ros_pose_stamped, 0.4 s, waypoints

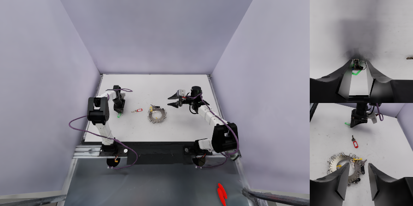R 294 -95 226, 11 99 -13, 96 -7 25, 39. L 324 302 14, 6 -1 -100, -3 -100 1, 29. Camera -165 8 956, 52 0 -85, -1 -100 0
right_pose: {position: {x: 0.2936, y: -0.0953, z: 0.2261}, orientation: {x: -0.491, y: -0.571, z: -0.542, w: 0.373}}
right_gripper: {position: 0.0393}
left_pose: {position: {x: 0.3241, y: 0.3020, z: 0.0144}, orientation: {x: 0.999, y: -0.017, z: 0.032, w: 0.005}}
left_gripper: {position: 0.0293}

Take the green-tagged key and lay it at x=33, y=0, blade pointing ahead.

right_pose: {position: {x: 0.2938, y: -0.0954, z: 0.2260}, orientation: {x: -0.491, y: -0.571, z: -0.542, w: 0.373}}
right_gripper: {position: 0.0399}
left_pose: {position: {x: 0.3206, y: 0.3034, z: 0.0145}, orientation: {x: 1.000, y: -0.017, z: 0.016, w: 0.000}}
left_gripper: {position: 0.0000}
